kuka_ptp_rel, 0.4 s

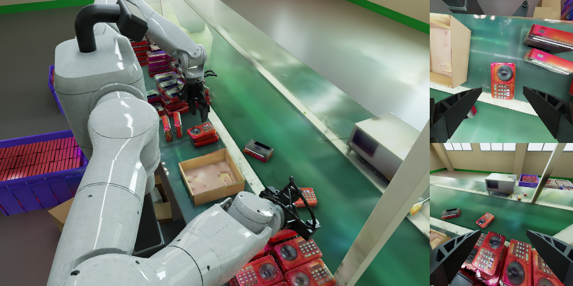R joints -7 20 -29 -134 71 8 -12, 366 -294 241, 79 25 -56, 30 -95 0, 89. L joints -41 -18 76 -111 37 -36 -31, 307 327 134, 2 -14 -99, -16 98 -14, 90. Camera -1 -632 878, 28 69 -67, 93 -37 0

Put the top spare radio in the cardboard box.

R: GRIP(89.3)
L: PTP_REL {A1 10.82, A2 -5.89, A3 -4.07, A4 5.15, A5 0.77, A6 4.61, A7 6.58}
